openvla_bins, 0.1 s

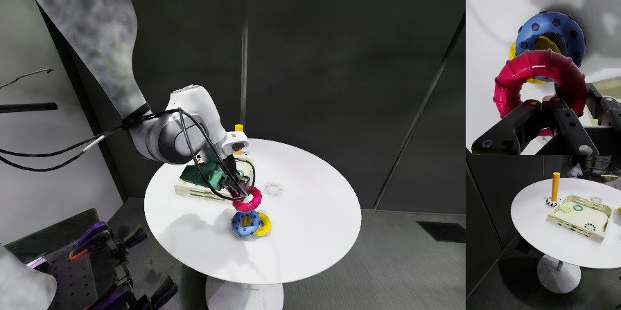R 16 130 537, 34 79 51, -77 -8 64, 29. Camera 477, 0 -88 -48

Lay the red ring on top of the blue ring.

129 135 129 128 128 128 0
